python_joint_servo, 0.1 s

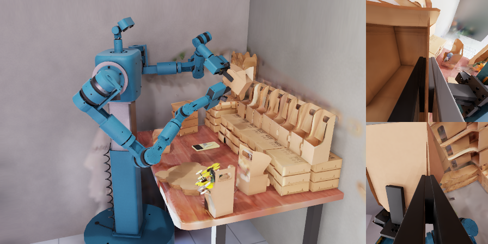R joints 131 -98 37 89 -10 -23 -23, 568 53 421, 66 74 17, -29 45 -84, 0. L joints -3 80 128 88 -56 -95 154, 585 61 474, 67 -48 -57, -58 -82 0, 2. Camera 512 -1778 896, -9 93 -34, 99 10 0
right.servo_j([2.289, -1.712, 0.651, 1.545, -0.168, -0.395, -0.397])
right.gripper.move(0.000)
left.servo_j([-0.052, 1.398, 2.241, 1.534, -0.982, -1.666, 2.682])
left.gripper.move(0.002)

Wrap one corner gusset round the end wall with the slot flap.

right.servo_j([2.280, -1.722, 0.657, 1.532, -0.179, -0.376, -0.398])
left.servo_j([-0.052, 1.398, 2.241, 1.534, -0.981, -1.666, 2.686])
left.gripper.move(0.000)
